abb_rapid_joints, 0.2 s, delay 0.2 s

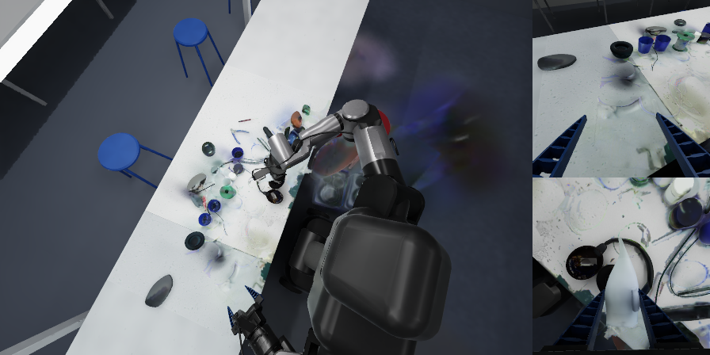R joints -43 -72 52 -112 111 -71 88, 333 -254 124, 8 10 -99, 80 -61 0, 48. L joints 42 13 19 -129 -106 -47 -33, 252 298 137, 79 -25 -56, -30 -95 1, 101. Camera 264 -15 1053, 10 -22 -97, -91 -41 0
T_ROB_R: MoveAbsJ [-42.9,-72.2,51.8,-112.2,110.7,-70.8,87.7], vmax, fine, tool0;
T_ROB_R: g_MoveTo 47.6;
T_ROB_L: MoveAbsJ [42.3,12.5,18.8,-129.2,-106.4,-46.5,-32.7], vmax, fine, tool0;
T_ROB_L: g_MoveTo 101.0;

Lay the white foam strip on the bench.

T_ROB_R: MoveAbsJ [-46.7,-63.8,55.9,-107.7,111.4,-70.7,81.0], vmax, fine, tool0;
T_ROB_R: g_MoveTo 44.5;
